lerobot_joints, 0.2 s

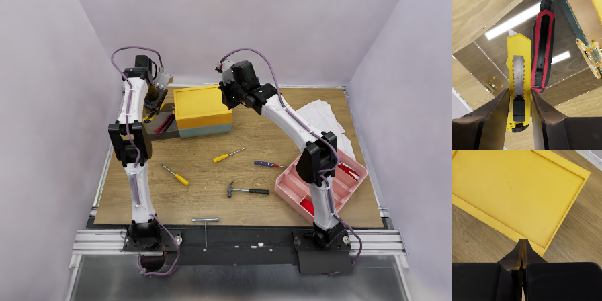R joints 35 125 123 -33 -5 -3, 483 50 224, 61 54 -58, 65 -76 -2, 0. L joints 4 137 136 -69 6 30, 515 340 124, 35 -8 -93, -45 -89 -9, 23. Camera -156 50 961, 49 -1 -87, 0 -100 1
{"right_j1.pos": 35.0, "right_j2.pos": 125.3, "right_j3.pos": 123.1, "right_j4.pos": -33.2, "right_j5.pos": -5.2, "right_j6.pos": -3.0, "right_grip.pos": 0, "left_j1.pos": 4.2, "left_j2.pos": 137.2, "left_j3.pos": 136.2, "left_j4.pos": -68.7, "left_j5.pos": 6.0, "left_j6.pos": 30.2, "left_grip.pos": 26}

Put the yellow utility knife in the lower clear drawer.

{"right_j1.pos": 35.0, "right_j2.pos": 129.2, "right_j3.pos": 123.3, "right_j4.pos": -28.8, "right_j5.pos": 0.2, "right_j6.pos": -0.4, "right_grip.pos": 0, "left_j1.pos": 4.9, "left_j2.pos": 139.0, "left_j3.pos": 142.4, "left_j4.pos": -72.2, "left_j5.pos": 4.4, "left_j6.pos": 25.6, "left_grip.pos": 0}
